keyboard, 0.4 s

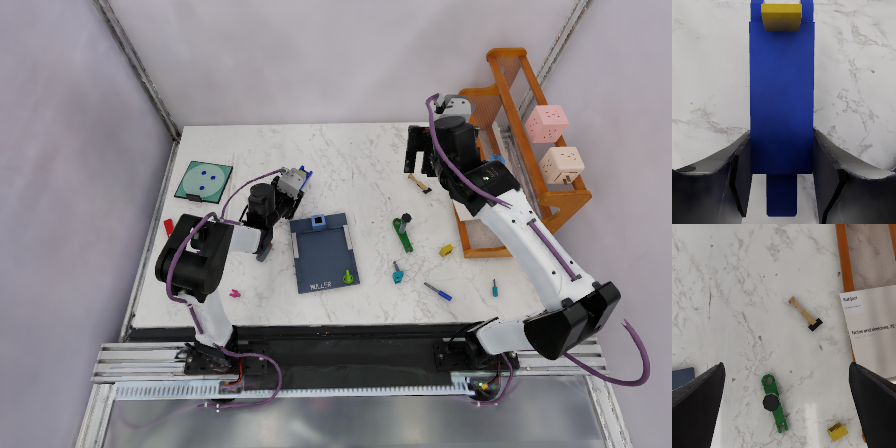R 207 640 545, 2 47 88, 100 0 -2, 86. L -142 888 612, 36 35 86, 85 26 -46, 38. Camera 953, -1 87 50, 100 1 0

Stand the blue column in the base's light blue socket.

L> d16 r18 s13 i13 e8 j2 x38
